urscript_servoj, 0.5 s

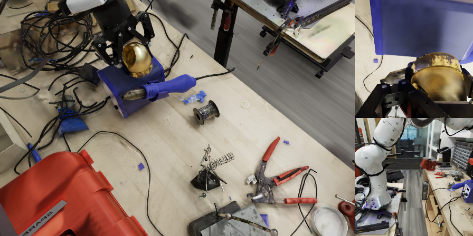R joints -3 38 0 -80 28 113 -106, 712 57 182, -3 41 -91, -100 -2 2, 67. Camera 901 413 653, -30 -34 -89, -74 67 -1
servoj([-0.0507, 0.6595, -0.0026, -1.4033, 0.4840, 1.9766, -1.8551])
rq_move(61)

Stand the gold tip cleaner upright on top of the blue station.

servoj([-0.1065, 0.8703, 0.0029, -1.0313, 0.4569, 1.8078, -1.8790])
rq_move(178)
